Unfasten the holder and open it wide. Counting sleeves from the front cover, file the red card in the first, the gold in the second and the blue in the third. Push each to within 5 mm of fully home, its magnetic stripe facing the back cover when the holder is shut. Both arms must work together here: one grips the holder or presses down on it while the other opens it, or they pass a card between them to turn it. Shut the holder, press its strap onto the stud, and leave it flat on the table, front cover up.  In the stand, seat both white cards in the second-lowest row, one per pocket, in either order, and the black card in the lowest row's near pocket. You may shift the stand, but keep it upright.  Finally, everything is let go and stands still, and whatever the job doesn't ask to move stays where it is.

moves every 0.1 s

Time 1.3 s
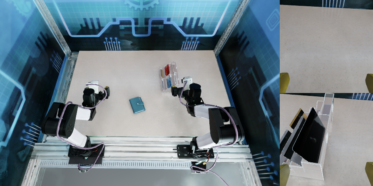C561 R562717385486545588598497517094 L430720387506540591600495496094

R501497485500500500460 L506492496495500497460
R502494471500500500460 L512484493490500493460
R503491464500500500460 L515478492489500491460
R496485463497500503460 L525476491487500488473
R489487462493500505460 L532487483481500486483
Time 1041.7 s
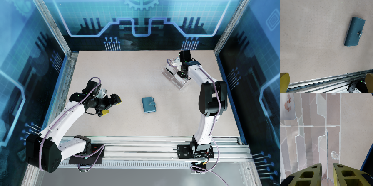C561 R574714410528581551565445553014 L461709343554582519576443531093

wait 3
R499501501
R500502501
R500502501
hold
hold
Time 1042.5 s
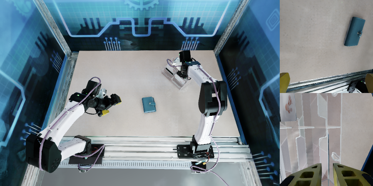C561 R573715410527581551565445553014 L461709343554582519576443531093

hold
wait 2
R501500500500500500486
R500499500500500500486
hold
hold
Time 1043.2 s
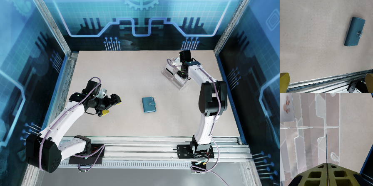C561 R573715411527581552565445552000 L461709343554582519576443531093

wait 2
R499495498
R497491497
R496487497
R495482496
R494474494
R493466493499500501500
R491459493499500502500
R489453494500500503500
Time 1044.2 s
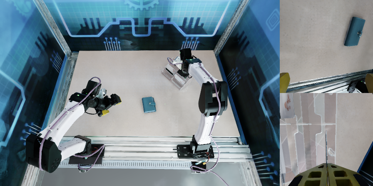C561 R573711409527583548565447555000 L461709343554582519576443531093

R479458486501500504500
R470466477500500505500
R464476469500500505500
R462479467500501505500
R466489466500502505500
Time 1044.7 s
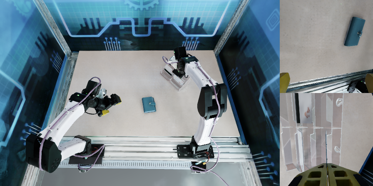C561 R562706404523585547566451557000 L461709343554582519576443531093

R470499468499502505500
R481509474499503504500
R488510483501503504500
R492506491503503504500
R492494499506502505500
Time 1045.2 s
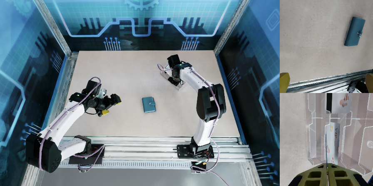C561 R557716395522589540567456560000 L461709343554582519576443531093

R493491504507502505500
R494491505507501504500
R496494504506501504500
R497495504505501504500
R498495505504501504500
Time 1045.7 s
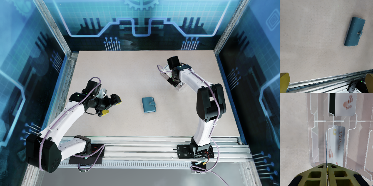C561 R556718396520589542568457559001 L461709343554582519576443531093

R498495505504501503500
R499498504503501503500
R500500503503501502500
R501499502
R501497502
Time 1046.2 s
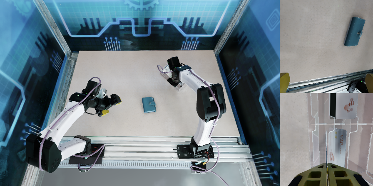C561 R556719396519588543569457558001 L461709343554582519576443531093

R500495503
R500495502
R500495502
R500496502
R501496501
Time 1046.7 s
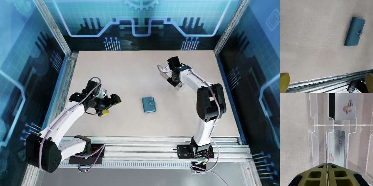C561 R556719397519588544569457558001 L461709343554582519576443531093

R500496501
R500497500
R500497500
R500497500
R500497500
R500497500
R500497500
R500497500
R500497499
R500497500
R500497500
